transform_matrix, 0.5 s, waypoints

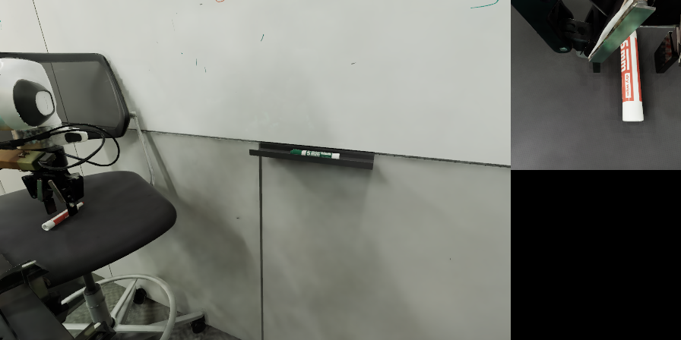R 318 339 -13, -3 1 -100, 47 -88 -2, 56. Camera 157 -378 302, 75 55 -36, 58 -81 -2
matrix: 0.880 0.474 -0.028 0.318 0.474 -0.880 0.008 0.339 -0.021 -0.020 -1.000 -0.013; gripper: 0.056

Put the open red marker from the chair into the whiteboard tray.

matrix: 0.880 0.475 -0.007 0.322 0.475 -0.880 -0.002 0.339 -0.007 -0.002 -1.000 -0.025; gripper: 0.016
